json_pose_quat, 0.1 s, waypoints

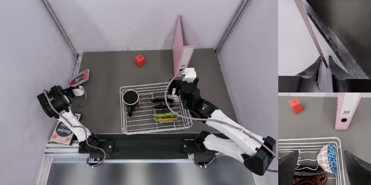R 288 -172 261, 96 7 -27, 6 -100 -4, 88. L 406 571 6, 83 6 -56, -53 -27 -81, 13. Camera -154 16 964, 48 3 -88, 0 -100 -3
{"right": {"position": [0.288, -0.172, 0.261], "rotation": [0.034, -0.796, -0.015, -0.605], "gripper": 0.088}, "left": {"position": [0.406, 0.571, 0.006], "rotation": [0.304, -0.710, 0.524, -0.358], "gripper": 0.013}}

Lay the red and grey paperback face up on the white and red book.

{"left": {"position": [0.413, 0.564, 0.077], "rotation": [0.298, -0.704, 0.535, -0.360], "gripper": 0.000}}
